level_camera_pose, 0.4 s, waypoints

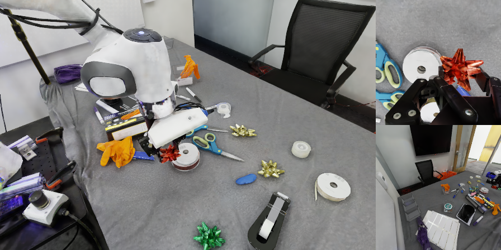R -93 481 422, 1 100 2, -85 2 -53, 54. Camera 590, -5 66 75, 100 7 0
R477620356501600502415502447054

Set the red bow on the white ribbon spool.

R487624367500600501416500446014
